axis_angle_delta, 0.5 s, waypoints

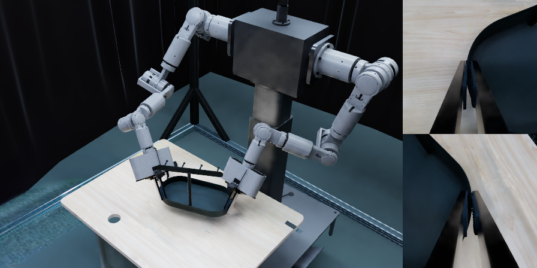R 535 -125 78, 20 58 -79, 94 -34 -1, 5. L 421 106 78, 57 -5 -82, -8 -100 0, 3. Base. Camera 1421 863 1276, -62 -55 -56, -66 75 0

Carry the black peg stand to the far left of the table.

right position: 0.0 0.0 0.0; rotation: 0.85 0.49 -0.20 0.1; gripper: 0.0
left position: 0.0 0.0 0.0; rotation: 0.87 -0.02 -0.49 0.1; gripper: 0.0
base: 2.5 0.1 0.0
